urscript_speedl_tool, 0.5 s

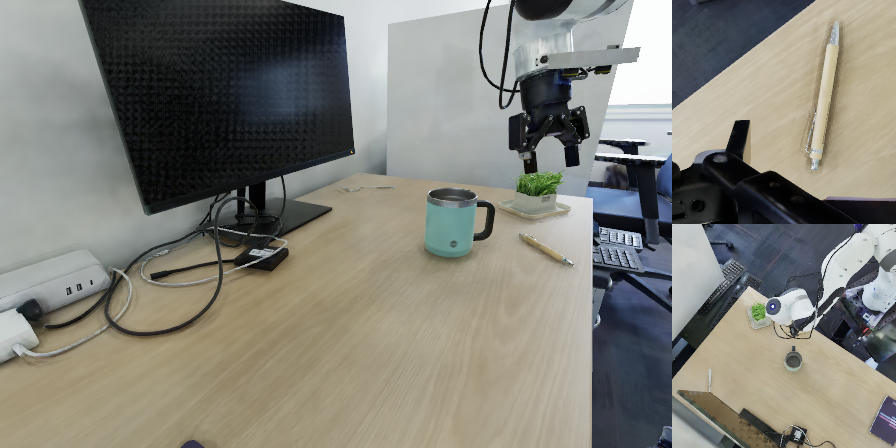R 383 151 576, 10 95 -29, -96 2 -28, 89. Camera 302, -2 38 93, 100 5 0

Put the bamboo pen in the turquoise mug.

speedl(in_tool([0.000, 0.001, -0.002, 0.00, 0.00, -0.01]), a=5)
rq_move(0)
